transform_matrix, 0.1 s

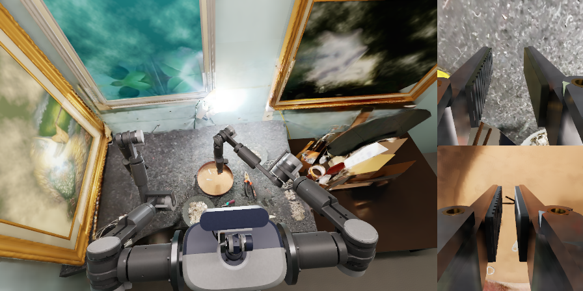R 523 11 57, 0 0 -100, -99 -16 0, 10. L 463 425 180, -3 1 -100, 66 -75 -3, 25. Camera -100 41 1290, 55 -3 -84, -7 -100 -1
right matrix: 0.158 -0.987 0.004 0.523 -0.987 -0.158 0.001 0.011 -0.001 -0.004 -1.000 0.057; gripper: 0.010
left matrix: 0.753 0.657 -0.034 0.463 0.657 -0.754 0.007 0.425 -0.021 -0.028 -0.999 0.180; gripper: 0.025

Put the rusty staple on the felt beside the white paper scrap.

right matrix: 0.156 -0.988 0.009 0.524 -0.988 -0.156 -0.002 0.008 0.003 -0.008 -1.000 0.057; gripper: 0.005
left gripper: 0.024
